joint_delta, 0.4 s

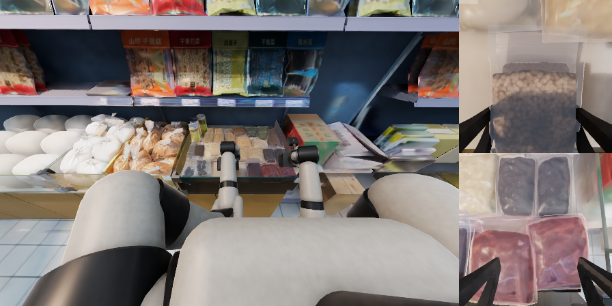R joints 13 4 3 -135 -25 85 -28, 511 -242 122, 58 -1 -82, -1 -100 0, 75. L joints 9 -24 -8 -101 -24 84 1, 528 66 41, 31 -1 -95, 1 -100 2, 70. Torso joints 705. Base. Camera 65 61 644, 70 0 -72, 0 -100 0

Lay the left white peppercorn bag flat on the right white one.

R500500500500500500500499 L500499500505500495500515 B500500500
